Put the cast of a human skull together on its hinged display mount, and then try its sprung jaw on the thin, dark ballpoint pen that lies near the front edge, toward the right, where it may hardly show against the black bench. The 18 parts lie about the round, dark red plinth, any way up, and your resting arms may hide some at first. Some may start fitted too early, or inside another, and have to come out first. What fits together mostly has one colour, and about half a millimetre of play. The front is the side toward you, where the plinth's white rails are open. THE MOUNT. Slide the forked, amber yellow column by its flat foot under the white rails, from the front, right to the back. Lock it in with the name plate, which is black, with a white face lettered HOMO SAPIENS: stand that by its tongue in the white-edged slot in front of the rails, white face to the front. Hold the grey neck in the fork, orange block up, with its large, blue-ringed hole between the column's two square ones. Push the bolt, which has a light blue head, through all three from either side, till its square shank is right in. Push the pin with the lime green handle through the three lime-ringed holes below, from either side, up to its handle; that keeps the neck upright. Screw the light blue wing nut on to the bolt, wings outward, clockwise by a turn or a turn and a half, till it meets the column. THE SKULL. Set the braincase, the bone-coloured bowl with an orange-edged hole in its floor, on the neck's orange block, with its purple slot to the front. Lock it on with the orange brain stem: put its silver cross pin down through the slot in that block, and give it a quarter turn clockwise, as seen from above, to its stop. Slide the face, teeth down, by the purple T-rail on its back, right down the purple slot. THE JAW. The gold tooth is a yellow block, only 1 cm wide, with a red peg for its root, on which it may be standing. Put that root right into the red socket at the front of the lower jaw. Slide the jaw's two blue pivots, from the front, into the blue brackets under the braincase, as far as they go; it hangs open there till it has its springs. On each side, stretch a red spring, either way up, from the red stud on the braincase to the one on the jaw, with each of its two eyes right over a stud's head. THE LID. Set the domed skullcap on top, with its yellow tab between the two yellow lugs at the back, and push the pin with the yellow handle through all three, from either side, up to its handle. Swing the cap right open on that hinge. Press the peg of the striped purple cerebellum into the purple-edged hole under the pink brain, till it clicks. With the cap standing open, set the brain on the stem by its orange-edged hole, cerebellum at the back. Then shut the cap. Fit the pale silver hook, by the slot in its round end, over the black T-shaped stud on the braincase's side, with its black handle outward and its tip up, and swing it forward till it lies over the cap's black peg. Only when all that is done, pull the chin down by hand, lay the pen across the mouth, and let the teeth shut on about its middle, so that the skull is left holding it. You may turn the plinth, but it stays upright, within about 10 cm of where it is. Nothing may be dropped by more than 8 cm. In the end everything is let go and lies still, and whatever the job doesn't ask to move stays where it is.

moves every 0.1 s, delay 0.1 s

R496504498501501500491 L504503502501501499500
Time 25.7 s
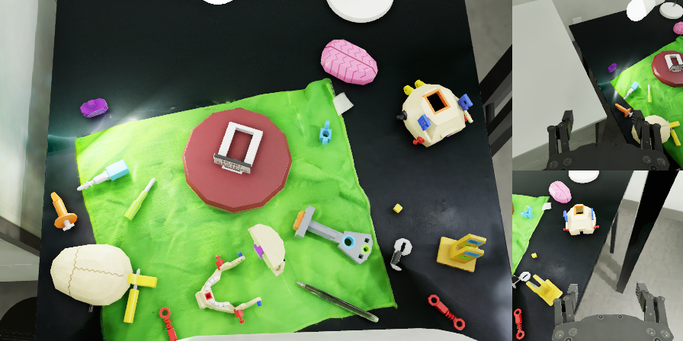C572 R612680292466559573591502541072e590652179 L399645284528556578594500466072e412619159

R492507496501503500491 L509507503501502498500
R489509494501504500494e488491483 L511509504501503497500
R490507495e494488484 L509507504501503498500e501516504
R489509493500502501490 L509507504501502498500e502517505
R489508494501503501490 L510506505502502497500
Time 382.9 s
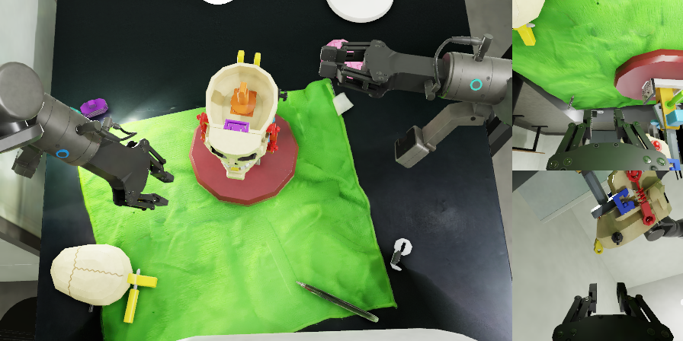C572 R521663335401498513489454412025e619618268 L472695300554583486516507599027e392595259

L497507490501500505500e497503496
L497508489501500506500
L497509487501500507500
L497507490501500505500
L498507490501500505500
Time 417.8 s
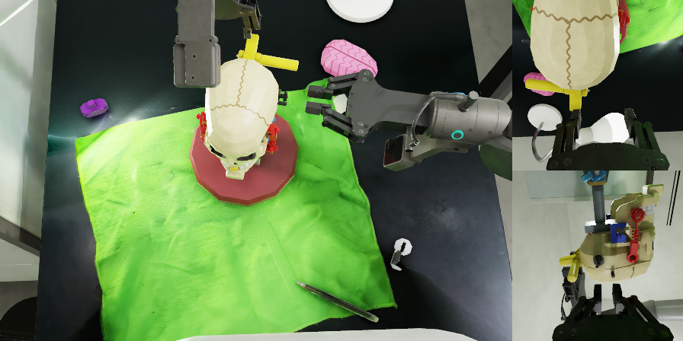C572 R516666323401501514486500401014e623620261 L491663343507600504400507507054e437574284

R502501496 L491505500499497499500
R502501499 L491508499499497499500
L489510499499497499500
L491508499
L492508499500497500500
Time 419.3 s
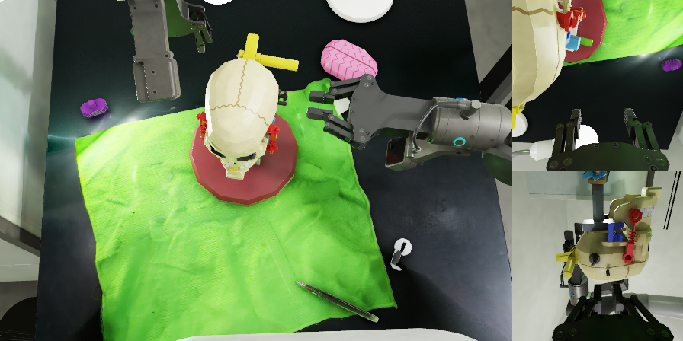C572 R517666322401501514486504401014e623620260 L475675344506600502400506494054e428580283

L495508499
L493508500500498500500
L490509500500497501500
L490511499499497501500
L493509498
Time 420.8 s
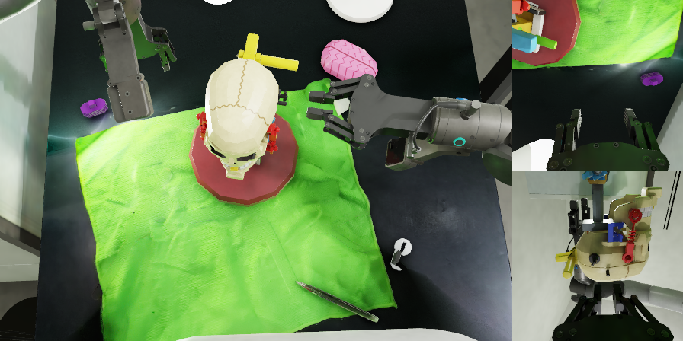C572 R517666322401501514486504401014e623620260 L462688343503600501402503483054e421588282

L490510499500497501500
L493508500e493509498
L493508499500498500500e493510498
L493509499499497499500
L490510500500497500500
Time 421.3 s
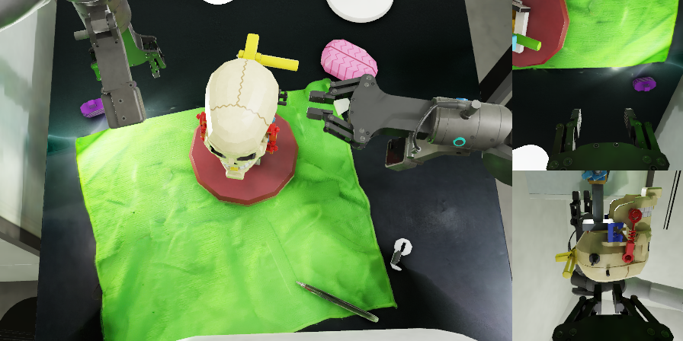C572 R517666322401501514486504401014e623620260 L458693343502600501402502479054e419592282

L492508500
L492509499500498500500
L492510499500497500500
L490511500500497500500
L492508500
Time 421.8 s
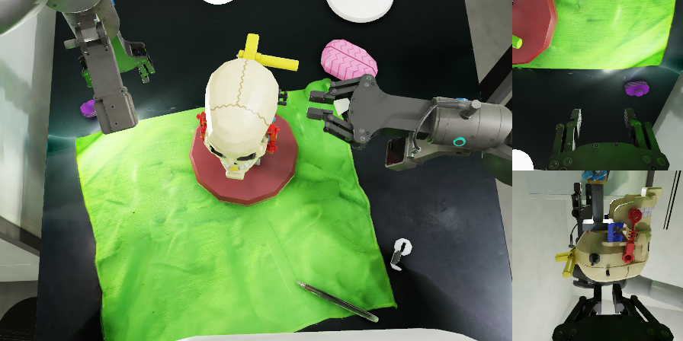C572 R517666322401501514486504401014e623620260 L453697343502600501403502475054e417594281

L491508500500498501500
L491509500500497501500
L490511500500497500500
L492508500
L491508499500498500500
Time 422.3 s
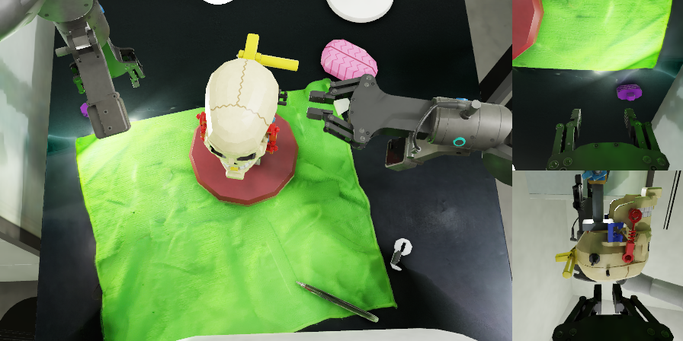C572 R517666322401501514486504401014e623620260 L449702343501600501404501472054e416597281

L491509500500497501500
L490510500500497501500
L492509500e495509497
L492508500501498500500e495509497
L494507500
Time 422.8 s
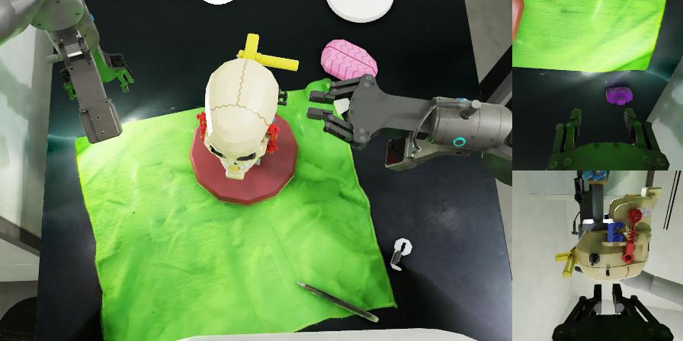C572 R517666322401501514486504401014e623620260 L444706343499600501405499469054e415599281

L496506500500498500500
L496505500
L495505500500498500500
L496505500
L496504500
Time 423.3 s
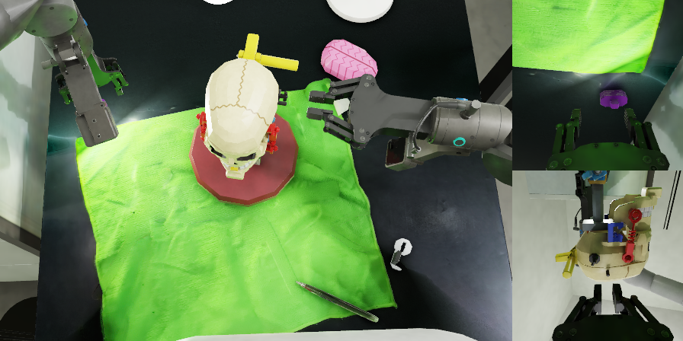C572 R517666322401501514486504401014e623620260 L441709342499600501406499466054e414601280

L497503501
L497503501501498500500
L497503500
L497504499
L498504499
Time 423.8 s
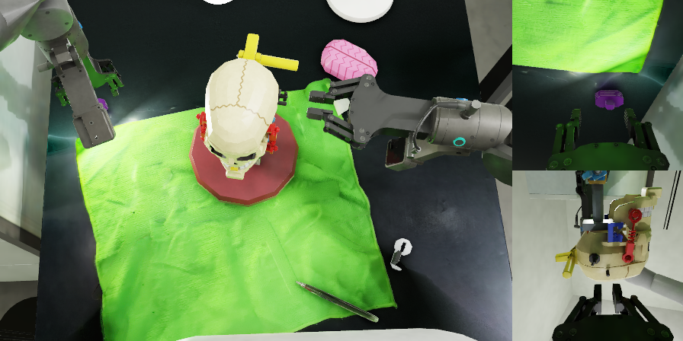C572 R517666322401501514486504401014e623620260 L439710343499600502407500464054e414602280

L498503500
L497502501500499500500
L497503500
L498503500
L498503500
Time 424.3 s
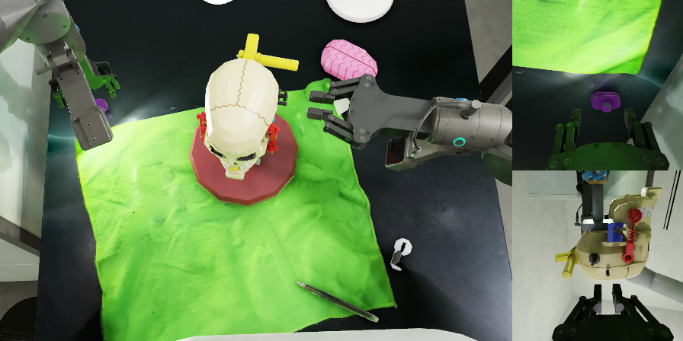C572 R517666322401501514486504401014e623620260 L438712342499600501407499464054e413603280

L497503500500499500500
L497503500
L498502500
L499501500
hold
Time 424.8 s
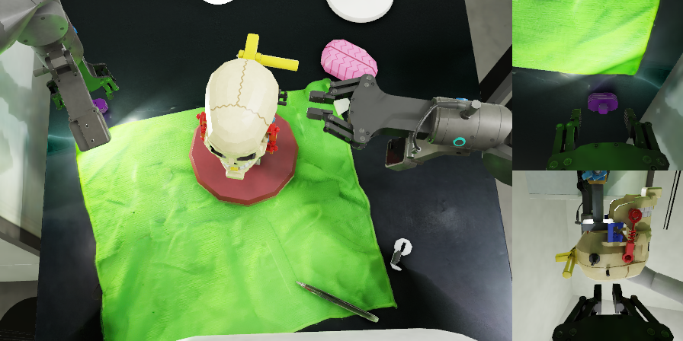C572 R517666322401501514486504401014e623620260 L437713342499600501407499463054e413604280

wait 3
R496500499501500500500 L500504500
R493500499501501501500 L499508500
R493500499 L500507500
R493502498 L501506500
R493502499 L501506501499499500500
R492501498501500500500 L500506500
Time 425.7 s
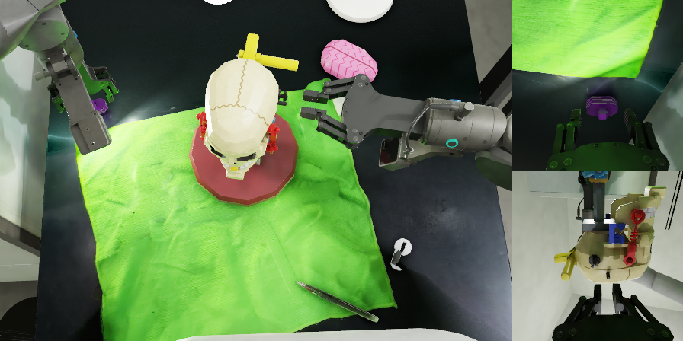C572 R515666322401500515485506401014e623621261 L436716342499600501407499462054e414605280

R493501498 L501506500
R494501499 L501505500
R494501499 L501505500
R495502500 L501504500
R496502500 L501504500
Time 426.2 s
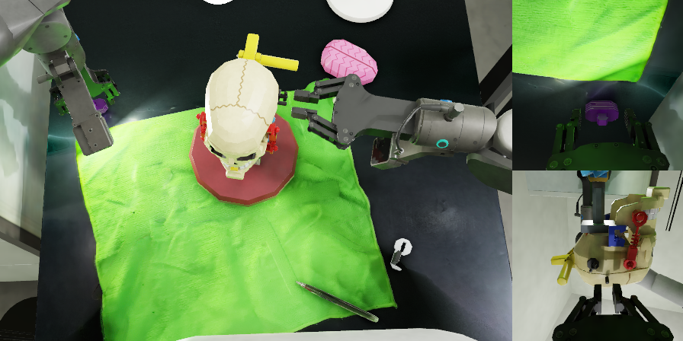C572 R512666322401500515485507401014e622621262 L436719342499600500408499461054e415607281

R496502500 L501504500
R496502500 L501504500
R496502500 L501504500
R496501500 L501504500
R495501500 L501504500
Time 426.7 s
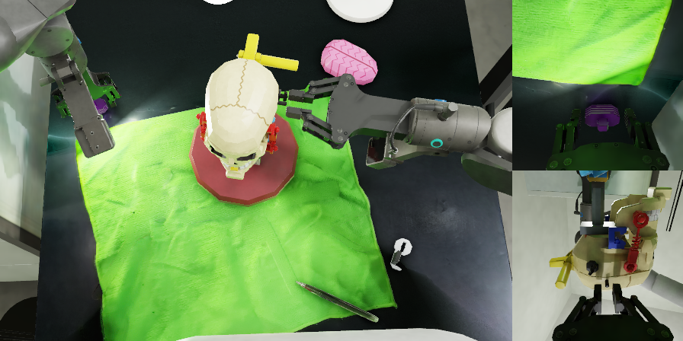C572 R510666322401500515485507401014e621622263 L436721342499600500408499462054e416608281

R495501500 L501504501
R495501500 L501504501
R496501500 L501504500e499506498
R496501500 L501503500e498505498
R497501501 L502501500500500499490
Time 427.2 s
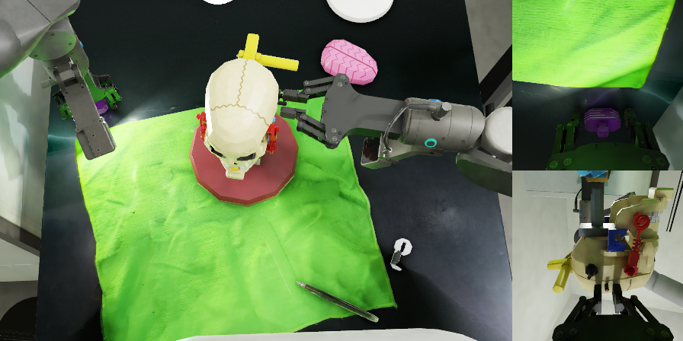C572 R509666322401500515485507401014e621622264 L436722342498600500408498462054e416610281

R498501500 L501501500500500499490
L500501499500500500493
hold
hold
hold
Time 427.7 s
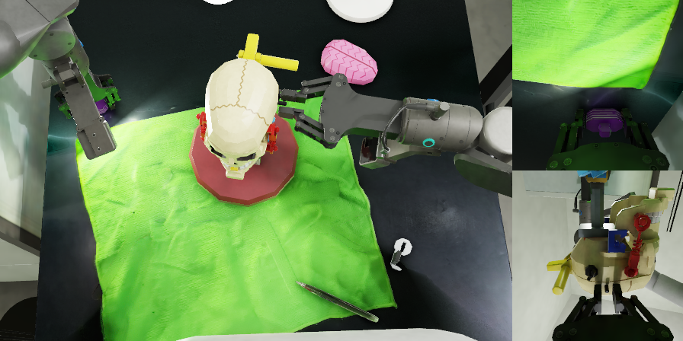C572 R508666322401500515485506401014e620622264 L437723343499600501408500462045e416611281

hold
R500500501500500500487 L500501499500500500460
R500500501500500500487 L500501499500500500460
R500500500500500500494 L500501499500500500462
L500501499500500500462
L500501499500500500462
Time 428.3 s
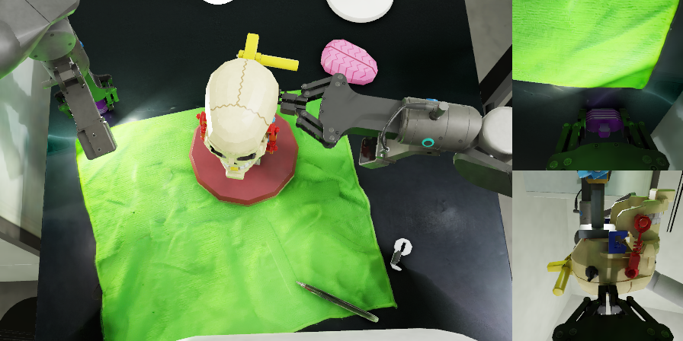C572 R508667323401500515485506401005e620622264 L437723343499600501408500462039e416611280

L500501499
L500501499
L500500499
L500501499
L500501500
R500497500495500501497 L501495499
R500495501490500502497 L501489499
R500494501489500501496 L503484501
R500495501492500501496 L503485503501501499490
R501495500492499501496 L508489500502502499490
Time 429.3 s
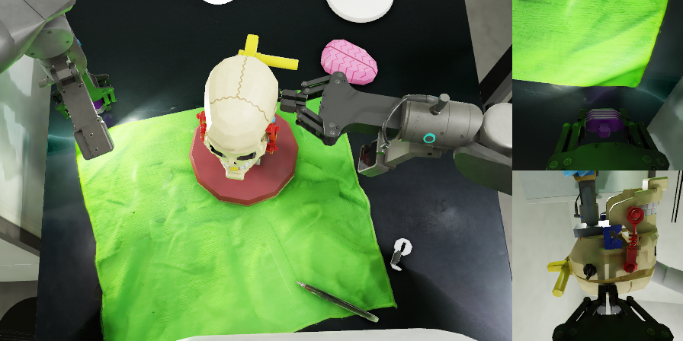C572 R508665323401500516484493401005e621622264 L436719341498600500407499462039e414608280

R501494501490499501497 L512492496503503499490
R501494502489500501496 L514493494504503499490
R500495501492500501496 L511494496503502499490
R500495501493500501496 L511495494502502499490
R501495502491500501496 L511496493503503500490
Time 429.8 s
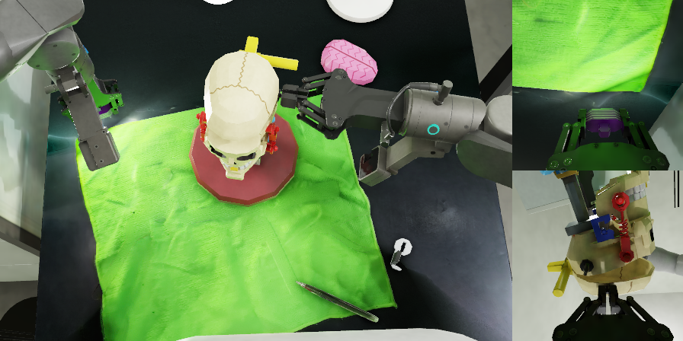C572 R508663323401500515485478404005e621621263 L440717339499600504406500466039e411605278

R501494502490500502496 L512497492503504500490
R501495502492500501497 L511497494503503499490
R501495502492499501497 L512496494503502499490e492501494
R501494502490499502497 L512496492503502500490e492502493
R501495503489500502497 L515497491503503499490
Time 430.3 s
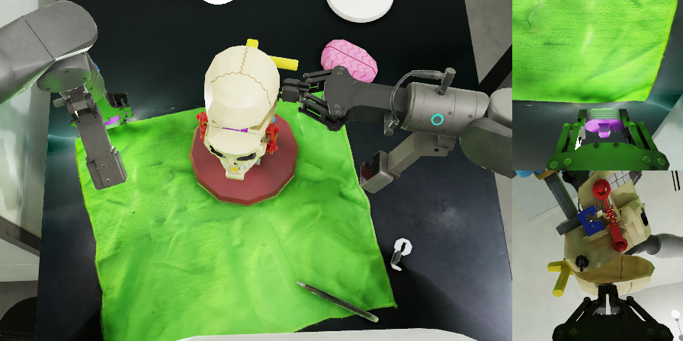C572 R508660324401499515486460410005e621620263 L444716334498600509404501470039e407604275

R500496503492500501497 L512497493503503499490
R500496503492500501497 L512497494503502499490
R501495503490500501497 L512496493503502499490
R501495503490500501497 L513497491503503499490
R501496503492499501497e501503498 L510497493503502499490
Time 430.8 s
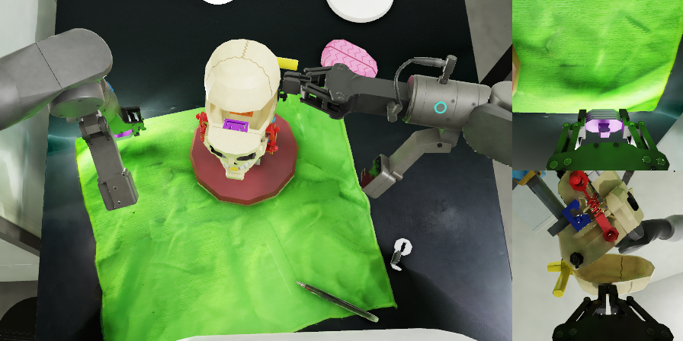C572 R508658326401499516488443418005e622619264 L450716329499599514403503475039e405604273

R501496503491499501497e500504498 L511497493503502499490
R501496504490500502497 L512497492504503499490
R501496504490500502497 L513497491504503499490
R500497504492500501497 L511497492503502499490
R500497504492500501497 L511497493503502499490
